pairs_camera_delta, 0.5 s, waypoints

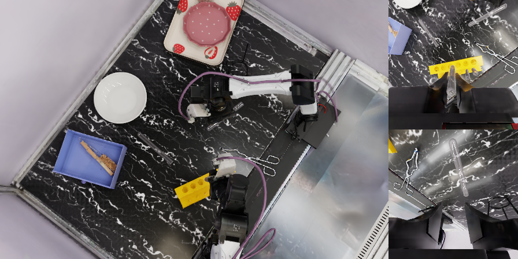R 119 -66 1408, 3 33 94, -34 -88 32, 46. L 62 156 1233, -29 -52 80, 96 -20 21, 14. Camera 1494, 0 -19 -98

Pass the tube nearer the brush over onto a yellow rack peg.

R: position x=+9 y=-4 z=+33 rotation rx=+6.2 ry=-3.9 rz=-12.4 grip=+1 | L: position x=+8 y=+21 z=+15 rotation rx=-3.2 ry=+8.4 rz=-1.2 grip=-14
